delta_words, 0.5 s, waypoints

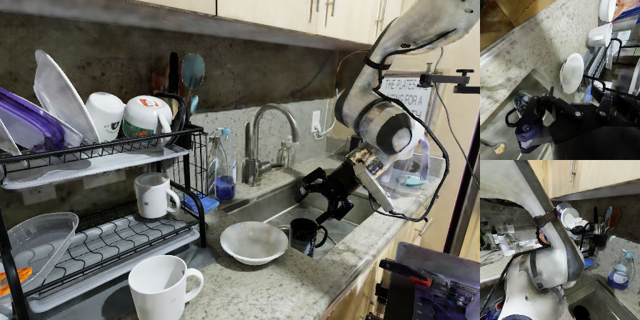R 179 352 660, -72 69 -6, -68 -73 -9, 89. Camera 470, 0 30 95, 100 -2 0

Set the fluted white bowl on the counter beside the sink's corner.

R left 1 down 1 away 1 tipaway 0
